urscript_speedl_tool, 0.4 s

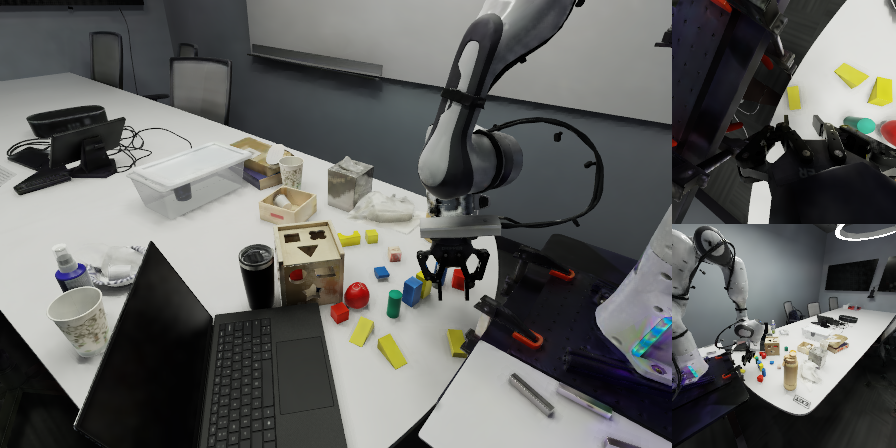R 251 519 555, 11 93 -36, -96 19 18, 48. Camera 609, 1 54 84, 100 -2 0

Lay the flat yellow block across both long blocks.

speedl(in_tool([-0.013, -0.009, 0.050, -0.19, 0.08, -0.21]), a=5)
rq_move(114)
